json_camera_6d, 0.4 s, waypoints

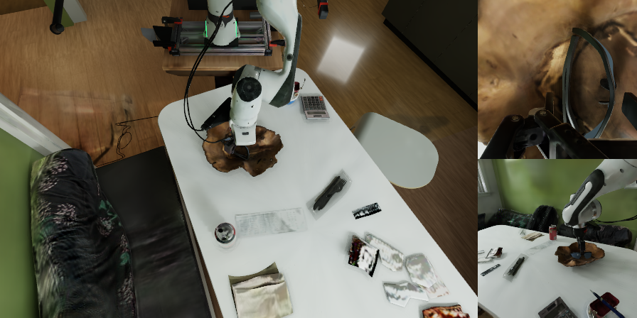R -8 -55 954, -11 39 91, 61 -70 37, 73. Camera 878, 0 -45 -89
{"arm": {"position": [-0.008, -0.055, 0.954], "rotation": [-0.783, -0.600, 0.163, 0.612, -0.698, 0.371], "gripper": 0.073}}

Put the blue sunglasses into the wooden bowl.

{"arm": {"position": [-0.013, -0.134, 0.892], "rotation": [-0.778, -0.611, 0.148, 0.618, -0.700, 0.359], "gripper": 0.074}}
